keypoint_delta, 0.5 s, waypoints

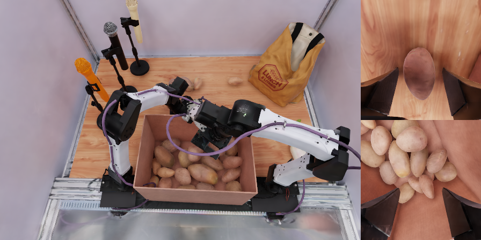R 86 726 295, -28 94 20, 55 -2 84, 80. L -47 925 504, 38 92 0, 3 -1 -100, 80. Camera 947, -5 88 48, 100 5 0

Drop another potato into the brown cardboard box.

R500500500502500503497500496 L500501501498502503497500503
